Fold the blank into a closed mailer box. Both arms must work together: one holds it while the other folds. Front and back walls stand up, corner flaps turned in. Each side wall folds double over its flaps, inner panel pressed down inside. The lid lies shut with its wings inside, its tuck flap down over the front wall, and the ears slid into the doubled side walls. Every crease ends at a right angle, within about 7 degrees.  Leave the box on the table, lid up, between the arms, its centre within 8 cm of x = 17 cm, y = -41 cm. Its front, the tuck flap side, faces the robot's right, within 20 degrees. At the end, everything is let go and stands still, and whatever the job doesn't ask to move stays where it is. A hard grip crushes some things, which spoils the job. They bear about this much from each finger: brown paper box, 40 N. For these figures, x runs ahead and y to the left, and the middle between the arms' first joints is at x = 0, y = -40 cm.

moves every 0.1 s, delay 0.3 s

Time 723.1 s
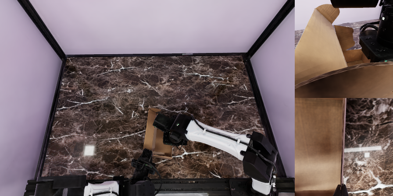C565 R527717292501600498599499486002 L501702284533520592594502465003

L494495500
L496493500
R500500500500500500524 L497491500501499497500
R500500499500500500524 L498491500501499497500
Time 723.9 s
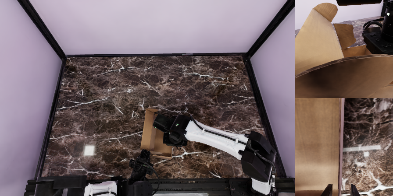C565 R527719291502600497599497486025 L499704283534521592594503465003

R498484502 L498495501503499498500
R498476501 L499496501503499499500
R498467501
R500462501
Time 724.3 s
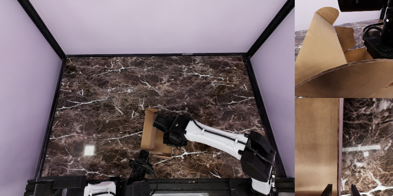C565 R527719291502600497599497486025 L498702283534518592594502465003

R508463499503498502500 L499504499502500501500
R516465497504495503500 L499506499
R522467496506493504500 L500506499
R526471496507491504500 L500506500502500501500
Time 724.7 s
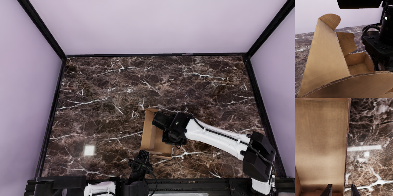C565 R526713292501600497599498486025 L498700284534515593594500466003

R523480497510488506481 L500503500
R517487499513484508481
R511491501516481510488 L500499499502500499500
R505490503518479512500 L501498499
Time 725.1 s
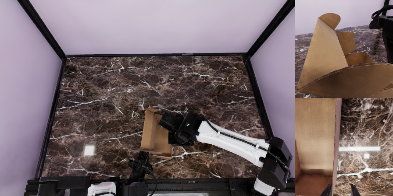C565 R533705289497600500600503493018 L498701283533514593594502466003

R502490505520479513500 L500499499502500499500
R501489505520478514500
R500489504521478514500 L500500500502500500500
R498489504521478515500
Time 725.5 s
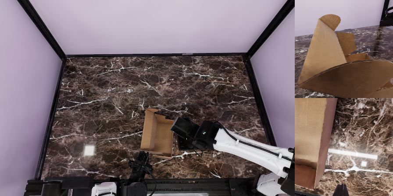C565 R539705287488599509599511510003 L498701283534512593594501466003

R494490504520479514500 L500500500502500499500
R489492504519480514500
R486493504518480513500 L500500499502500499500
R485495502518481513500
